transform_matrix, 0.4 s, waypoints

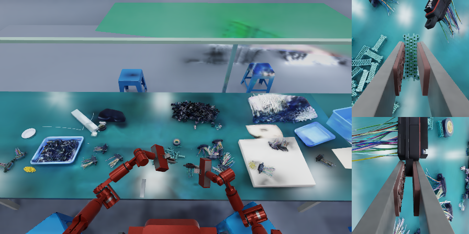R 518 -146 118, 62 28 -73, 77 -5 63, 7. L 548 9 141, 22 -65 -73, -96 -27 -5, 12. Camera -60 -13 1259, 67 1 -74, 1 -100 0
right matrix: -0.139 0.772 0.621 0.518 0.958 -0.054 0.281 -0.146 0.250 0.634 -0.732 0.118; gripper: 0.007
left matrix: 0.163 -0.961 0.224 0.548 -0.710 -0.272 -0.649 0.009 0.685 -0.053 -0.727 0.141; gripper: 0.012

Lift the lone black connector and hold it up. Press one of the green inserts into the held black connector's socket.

right matrix: -0.243 0.568 0.786 0.504 0.966 0.067 0.250 -0.124 0.089 0.820 -0.565 0.143; gripper: 0.000
left matrix: 0.029 -0.986 0.165 0.531 -0.691 -0.139 -0.709 -0.001 0.722 -0.094 -0.685 0.175; gripper: 0.000
